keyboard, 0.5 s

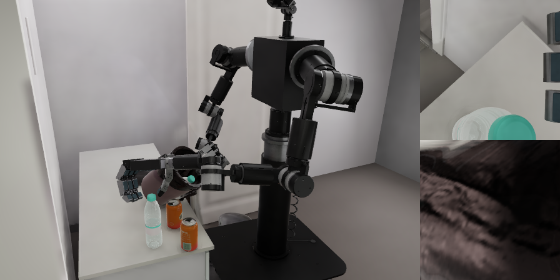R -48 683 1409, -74 63 -25, 40 71 58, 12, tips -114 -68 128, -102 -103 126, -66 -105 120, -46 -126 113. L -221 621 1113, 8 97 -25, -95 0 -31, 56, tips -111 60 135, -117 124 136, -93 143 135, -69 162 127. Base. Camera 842, 0 34 94, 100 0 0

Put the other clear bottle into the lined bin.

R> x1 index 0 0 -1 L> d1 f13 s1 x33 thumb 3 5 -3 index 12 -15 -6 middle 22 -30 -11 ring 20 -30 -11
